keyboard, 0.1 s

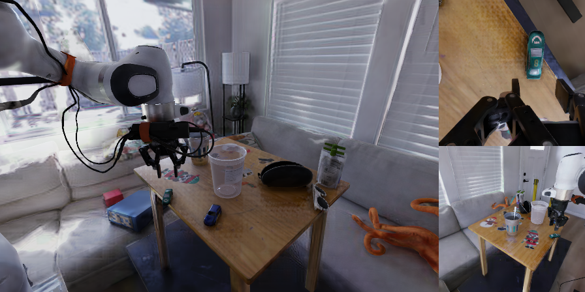R -163 321 560, 0 100 -1, -100 0 -7, 45. Camera 399, -1 39 92, 100 2 0

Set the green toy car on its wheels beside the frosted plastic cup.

-
